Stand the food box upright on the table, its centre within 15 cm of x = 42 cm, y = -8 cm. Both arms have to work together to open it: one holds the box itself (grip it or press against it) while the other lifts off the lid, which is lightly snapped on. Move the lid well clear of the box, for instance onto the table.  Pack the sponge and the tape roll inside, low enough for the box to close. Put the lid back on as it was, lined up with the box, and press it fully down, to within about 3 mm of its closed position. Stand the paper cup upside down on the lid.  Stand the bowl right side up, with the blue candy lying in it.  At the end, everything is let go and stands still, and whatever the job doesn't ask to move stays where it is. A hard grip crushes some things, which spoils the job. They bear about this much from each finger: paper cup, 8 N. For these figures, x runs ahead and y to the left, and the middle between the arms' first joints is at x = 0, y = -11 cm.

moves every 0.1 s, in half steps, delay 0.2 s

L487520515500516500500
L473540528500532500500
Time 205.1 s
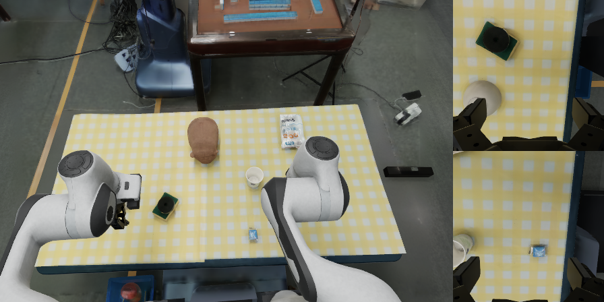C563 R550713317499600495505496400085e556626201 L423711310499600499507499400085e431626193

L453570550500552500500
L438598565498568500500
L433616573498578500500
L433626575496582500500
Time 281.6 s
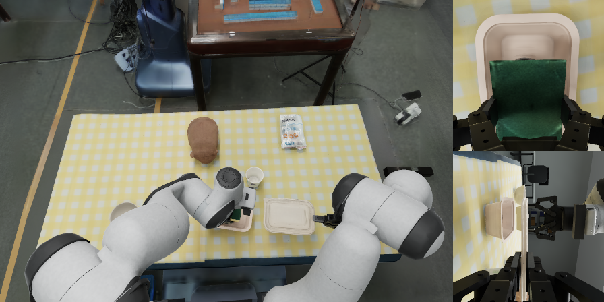C563 R579752312401507513493400501006e584648290 L501761322500600500485500401058e444624254

L509576509
L507578511
L507564513
L507550513
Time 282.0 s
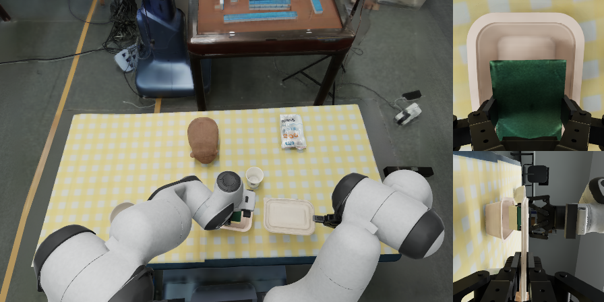C563 R579752312401507513493400501006e584648290 L502769321500600499486500401058e445626258

L509538515
L509530515
L509524517
L509520517
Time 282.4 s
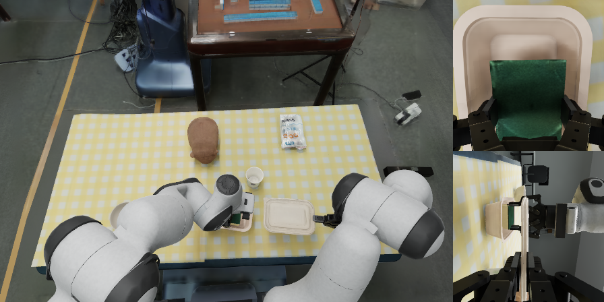C563 R579752312401507513493400501006e584648290 L501773321501600499486499401058e446628262

L509518517502502502515
L509516517502502502515
L509516517502502502512
L511516515
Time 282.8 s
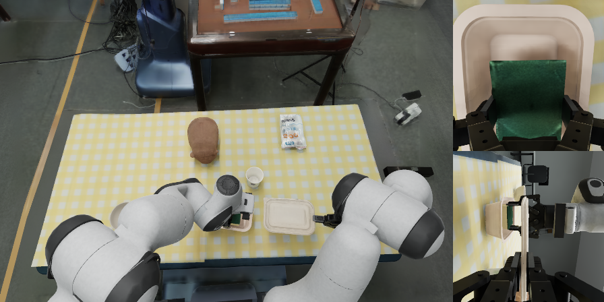C563 R579752312401507513493400501006e584648290 L501774321500600499486499401069e446629263

L509484511
L505450506
L492402503
L476364498
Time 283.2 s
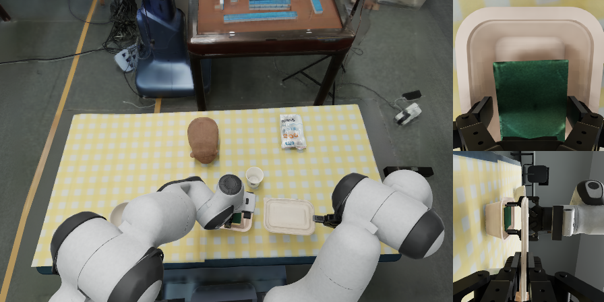C563 R579752312401507513493400501006e584648290 L503775323500600500485500401073e447629263

L440364495496502482500
L432392492496504480500
L403420488493504467500
L410454478492504473500
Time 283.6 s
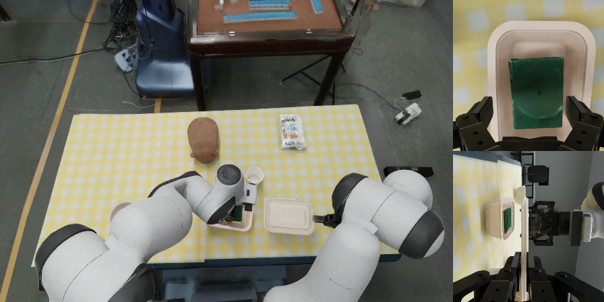C563 R579752312401507513493400501006e584648290 L503761326505600500486501401073e444626256

L394468477491504463500
L414476474493504469500
L393474479492504457500
R470500503 L379470483493506447500
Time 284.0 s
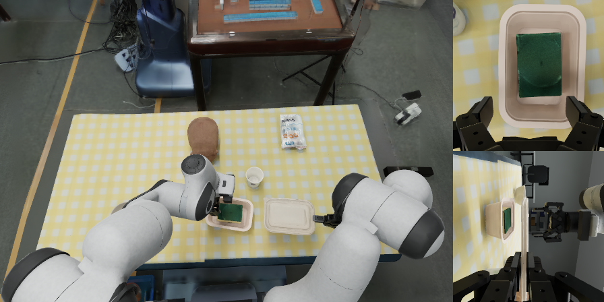C563 R579752312401507513493400501006e584648290 L489754329523597497487500401073e438622247

R439500507 L363464488492506435500
R399498509500502498494 L372464491495504437500
R367498509 L394462491497504442500
R349498507501504494494 L441466491500504456500
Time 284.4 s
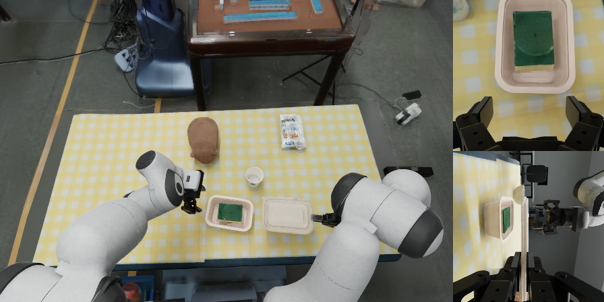C563 R575752313401506513495400501006e582647291 L469753330546588491487497401073e433621246

R345496507501504492494 L478468494503504466500
R347504507499504492494 L508474499504506476500
R353512505499504492494 L522478500504506482500
R365522504499504492494 L524482498503504486500
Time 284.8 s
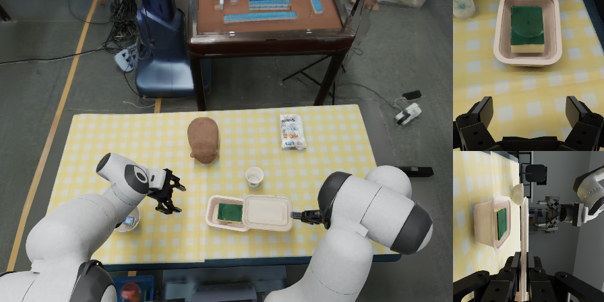C563 R555754316401506513494400501006e574643291 L458751329559580490487498401073e429621246

R375528501499504492494 L522484498503504486500
R404524498499502492494 L522484498503504486500
R430520494499502492494 L522484498503504488500
R461510491501502492494 L516486499503502490500
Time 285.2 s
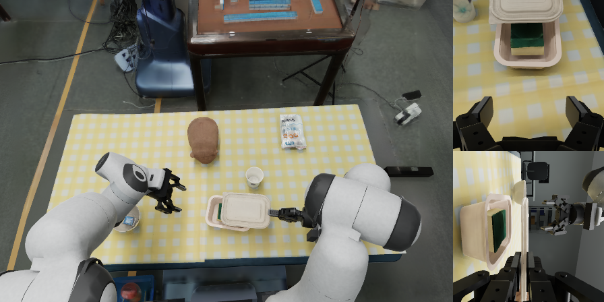C563 R538758319401507514493400502006e568641290 L458750329560580490486498401073e429621247

R481504490503502492494 L508490499503502494500
R491500489503502494494 L502492498
R495498490503502494494 L498496498
R493496489503502494494 L498496498
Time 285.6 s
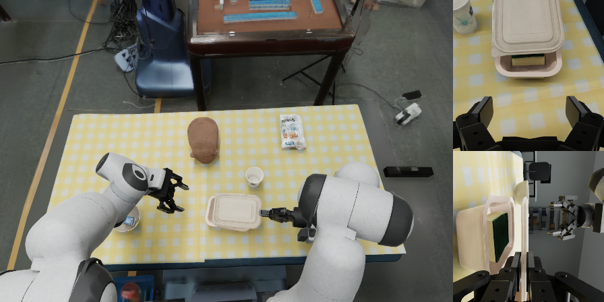C563 R532760319401508514492400503006e565641291 L461749329563577490484499401073e429621247

R493496489503502494494
R493496491503502494494
R495494494
R494496495
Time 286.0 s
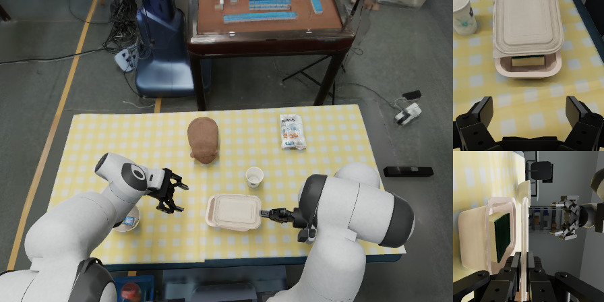C563 R532760318402510515491400503006e565640290 L461749329564577490484500401073e429621247

R496498498
hold
hold
R502504502
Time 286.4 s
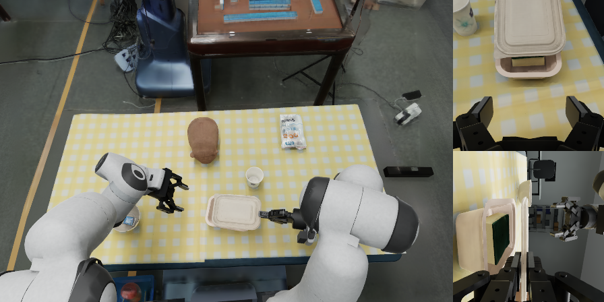C563 R531759318402511515489401502006e565638288 L461749329564577490484500401073e429621247

R502504502
R502504502 L500502496
R502504502 L500502496
R502504502 L500502496
R502504502 L500502496
R502504502 L500502496
R502504502
R502504502
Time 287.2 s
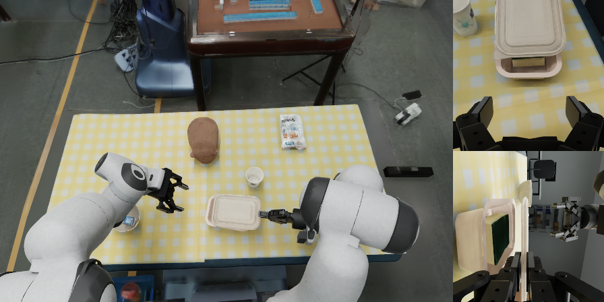C563 R531759318402511515489401502006e565638288 L461748329564577490484500401073e429621246

R502504502
hold
hold
hold
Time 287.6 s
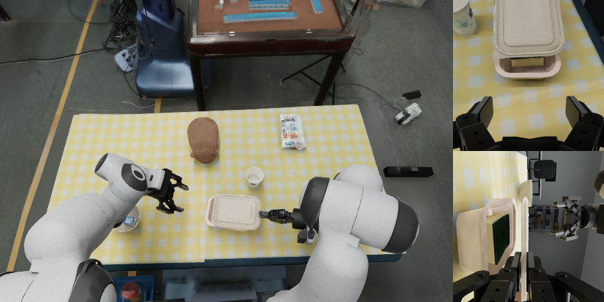C563 R531759318402511515489401502006e565638288 L461749329564577490484500401073e429621246

hold
hold
R498496500
R498496500
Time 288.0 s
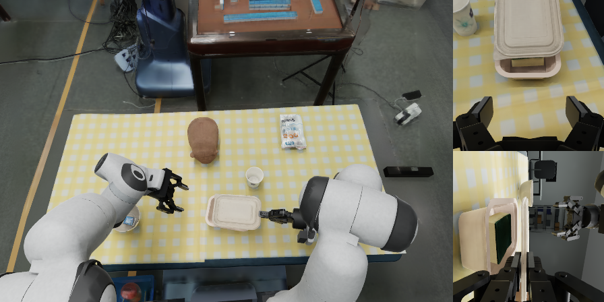C563 R531760318402511515489401502006e565639289 L461748329563577490485500401073e429621246

R484500499502504502494
R472506500502506502494
R460508497500508502494
R455512492500508500494
R467510487500506500494
R481508488
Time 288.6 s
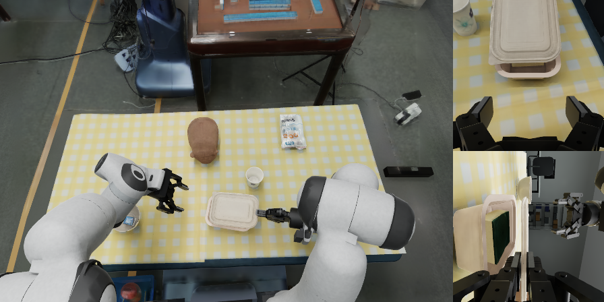C563 R527760319402509518491400502006e564639289 L461748329563577490485500401073e429621246

R495514490
R501520492
R503524492
R503530494
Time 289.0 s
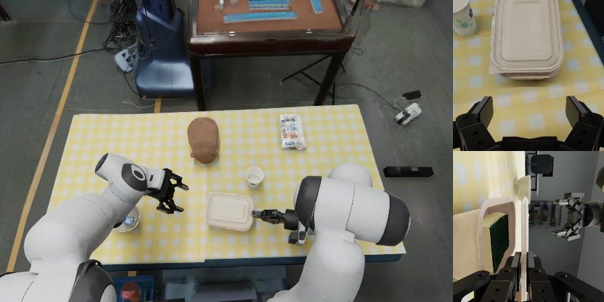C563 R524762319402509518491400502006e563640291 L461748328563577490484500401073e429621246

R502532496
R502534498500502496494
R504534500499502492494
R504534500499502490494
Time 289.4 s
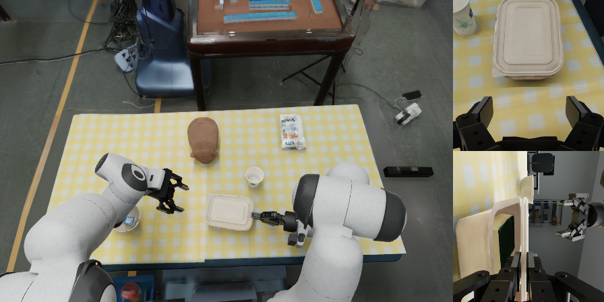C563 R524764318402509519491400502006e562642293 L461748328563577490484500401073e429621246

R506532501499500490494
R506534499499500488494
R506532499499500490494
R506528499497500490494
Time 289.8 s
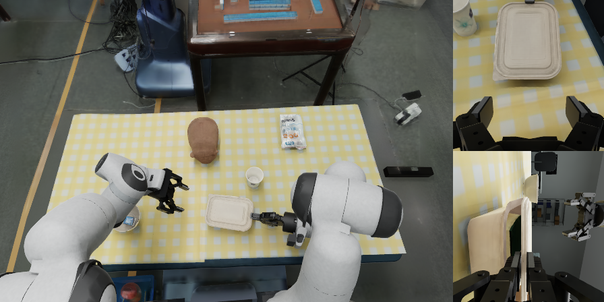C563 R524767318403511520489401502006e562644294 L461748328563577490484500401073e429621246

R506528499497500490494
R508526499497500490494
R508526499497500490494
R508526499497500490494
R506522499499500492494
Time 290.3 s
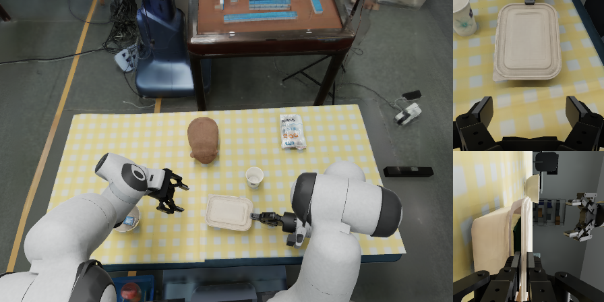C563 R524768318403512520488401502006e562644295 L461748329563577490484500401073e429621246

R504514498
R502510498
R502504498
hold
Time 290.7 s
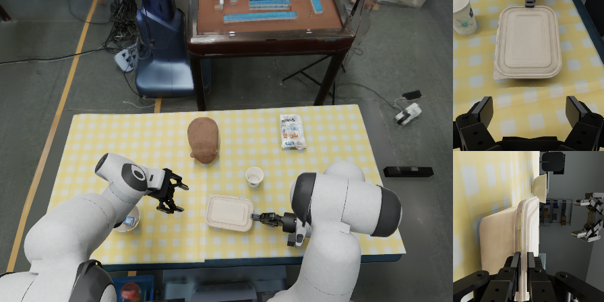C563 R524771318403515519485401503007e562644295 L461748329563577490485500401073e429621246

hold
hold
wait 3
R500494498497500490514
R500490498496500478510
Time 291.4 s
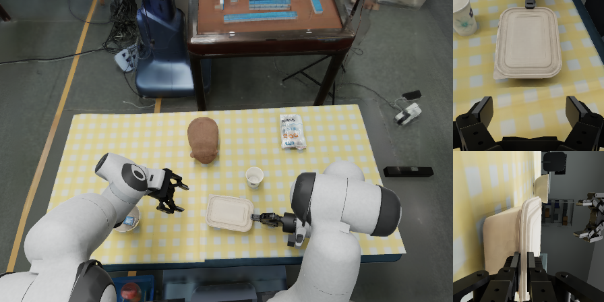C563 R524771318403516519484401503007e562644294 L461748329563577490484500401073e429621246

R498488500496500480510 L528508496502500504461
R496480500495502484507 L559514491501498510461
R492474499497504494515 L606524483502498518464
R492474499496504498515 L644528478504498522473
